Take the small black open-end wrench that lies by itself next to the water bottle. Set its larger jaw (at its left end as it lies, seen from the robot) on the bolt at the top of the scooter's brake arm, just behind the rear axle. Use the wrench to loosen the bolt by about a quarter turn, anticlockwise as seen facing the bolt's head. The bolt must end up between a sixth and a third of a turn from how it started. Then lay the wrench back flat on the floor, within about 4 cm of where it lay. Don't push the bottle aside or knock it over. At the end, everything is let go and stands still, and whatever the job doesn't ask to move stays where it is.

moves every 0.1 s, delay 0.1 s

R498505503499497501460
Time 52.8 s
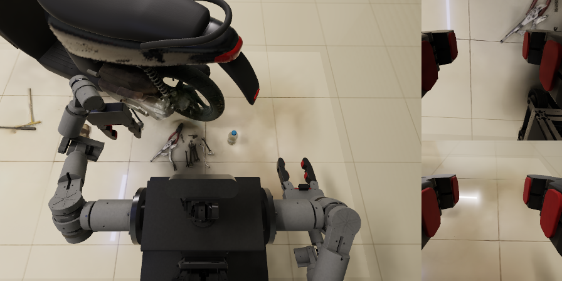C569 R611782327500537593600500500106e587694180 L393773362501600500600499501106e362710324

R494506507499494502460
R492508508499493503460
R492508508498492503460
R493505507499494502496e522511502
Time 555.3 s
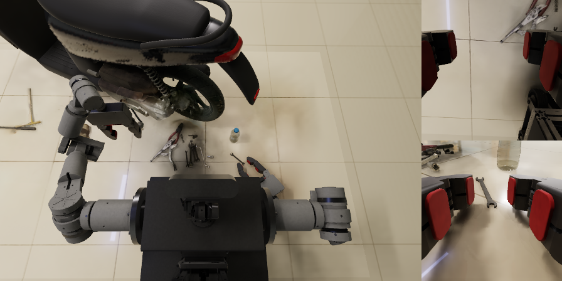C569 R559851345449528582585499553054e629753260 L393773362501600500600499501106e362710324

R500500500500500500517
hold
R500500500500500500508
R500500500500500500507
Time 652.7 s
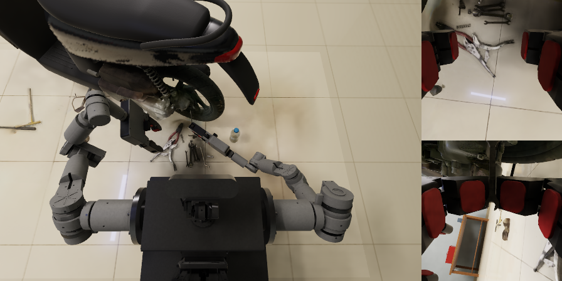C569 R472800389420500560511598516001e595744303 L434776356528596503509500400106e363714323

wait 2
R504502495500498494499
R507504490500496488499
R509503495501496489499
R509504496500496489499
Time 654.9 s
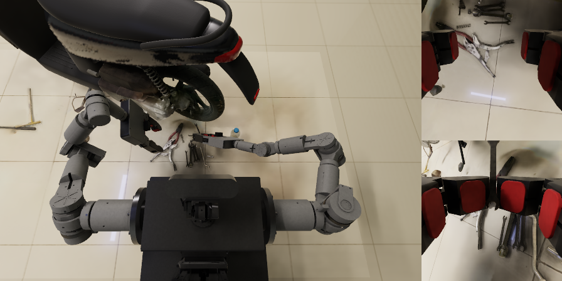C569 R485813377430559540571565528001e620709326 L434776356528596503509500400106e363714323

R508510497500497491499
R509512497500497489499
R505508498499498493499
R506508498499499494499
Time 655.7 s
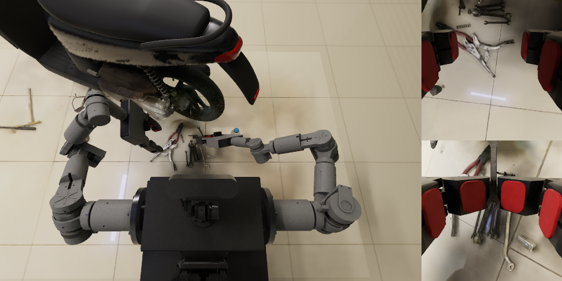C569 R491821375444575534582546534001e615707328 L434776356528596503509500400106e363714323

R508511499500498491499
R507511498500497491499
R507511498500497492499
R507511499500498492499
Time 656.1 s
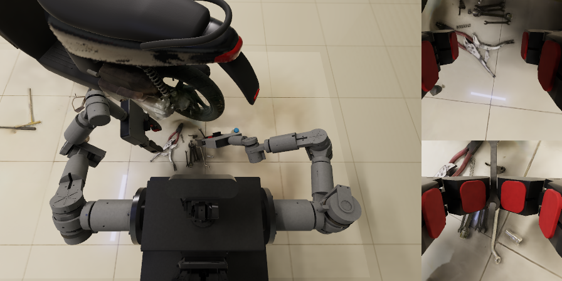C569 R494826375452581532586536537001e610707329 L434776356528596503509500400106e363714323

R507512499500497491499
R507512500500497491499
R507512499500497492499e484505500
R504507499500498495499e493509497
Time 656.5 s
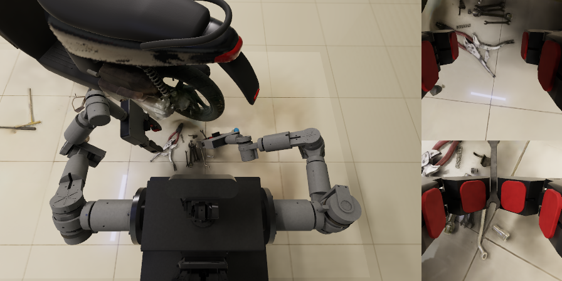C569 R497831375461587531588525541001e604707330 L434776356528596503509500400106e363714323

R503506499500499495499
R505509500500499494499
R505509500500498494499e488509497
R506508500500498494499e492514494
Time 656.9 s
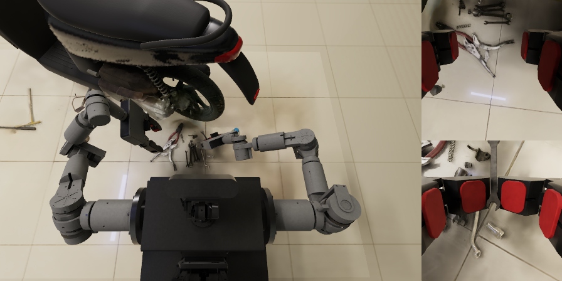C569 R499833375467590530588518543001e599709329 L434776356528596503509500400106e363714323

R505509498499498495499
R503508499500498496499
R502504500500499497499
R502504500500499497499e496516492
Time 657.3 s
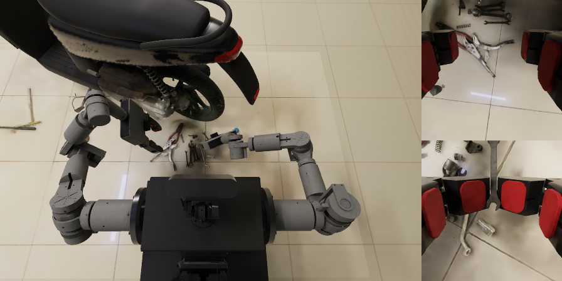C569 R501837375473592529589512545001e595712328 L434776356528596503509500400106e363714323

R503505500500499497499e497521490
R504507498500499497499
R502505499500499497499
R502504500
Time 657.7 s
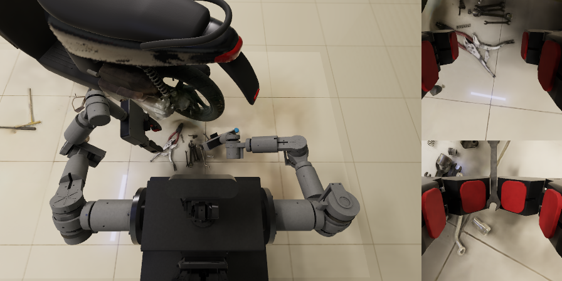C569 R503839375477593529588508546001e593717325 L434776356528596503509500400106e363714323

R502503500500499498499e496516491
R502503501e496519489
R502504499500499498499
R501503500
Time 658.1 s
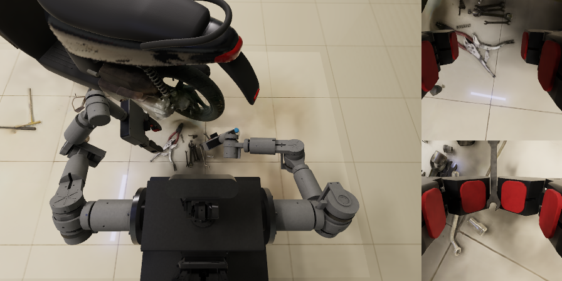C569 R504840375479593529588505547001e591721323 L434776356528596503509500400106e363714323

R501503500500499498499
R502503500e493510493
R501502500500499498499e494513491
R502503500
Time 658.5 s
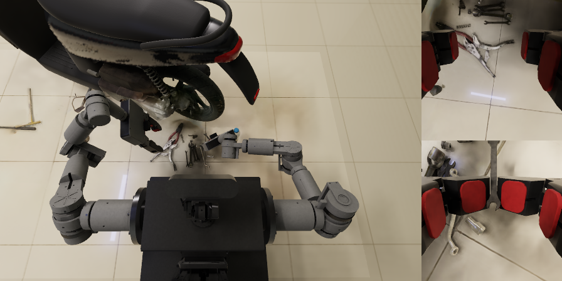C569 R504841375481594528588503548001e589723322 L434776356528596503509500400106e363714323

R501503499500500498499
R501503500
R501502500500499498499
R502502500
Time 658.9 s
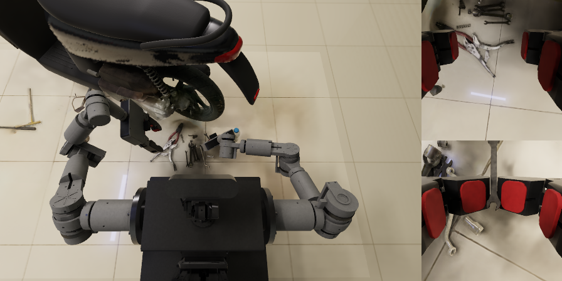C569 R505842376483594529588501548001e587724321 L434776356528596503509500400106e363714323

R500502500e496507494
Re497508494
hold
hold
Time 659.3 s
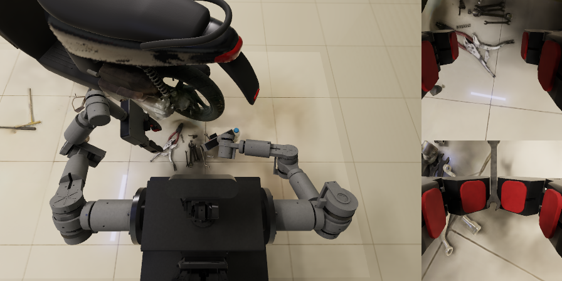C569 R505843376484595528587500549001e586726319 L434776356528596503509500400106e363714323

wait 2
R500504499499500499499
R499508499498500498499
R498509499497500498499
R497508498
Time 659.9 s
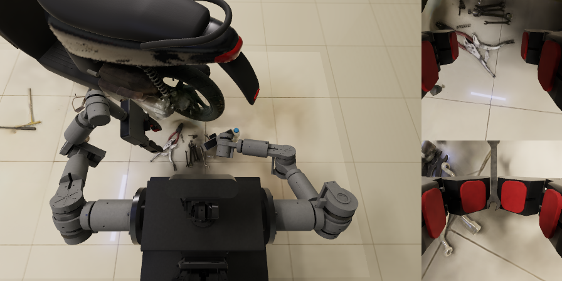C569 R505845375486595526587500549001e583726319 L434776356528596503509500400106e363714323

R498507498498501499499
R499507499
R498506498498500499499
R498504499
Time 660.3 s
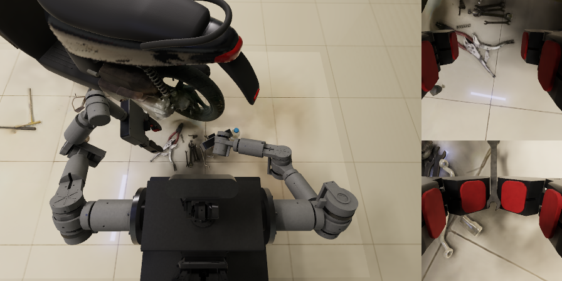C569 R505848375488596524588499548001e579725318 L434776356528596503509500400106e363714323

R498504498
R498504499
R499504499499500500499
R499504499
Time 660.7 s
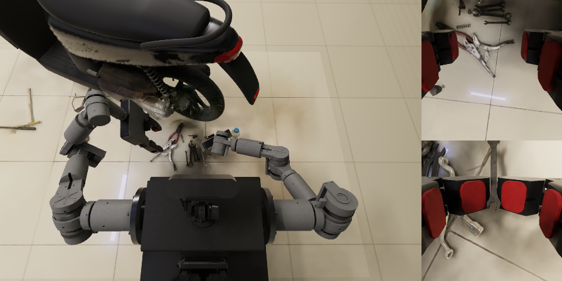C569 R504850375488597523588500548001e576725317 L434776356528596503509500400106e363714323

R499503499499501499499
R498503499
R497502498
R499503499
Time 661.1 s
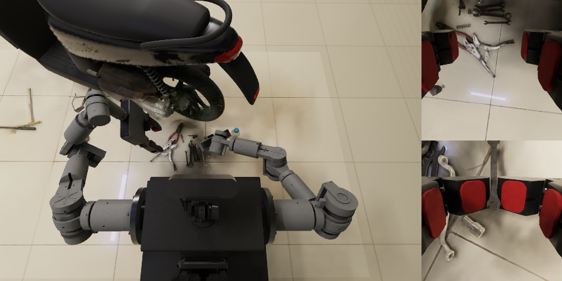C569 R504851374489597522588499547001e573725316 L434776356528596503509500400106e363714323

R500503499499500500499
R499502500
R499502500
R499503500
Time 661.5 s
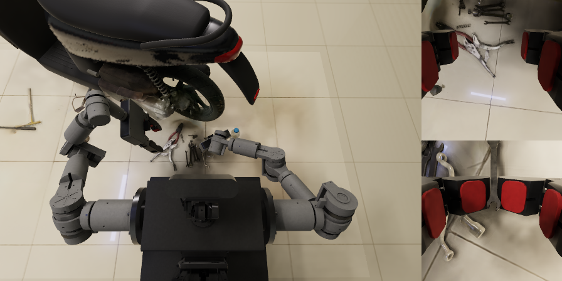C569 R504852374489597521588500547001e572725316 L434776356528596503509500400106e363714323

R500503500
R500503500
R500502500
hold
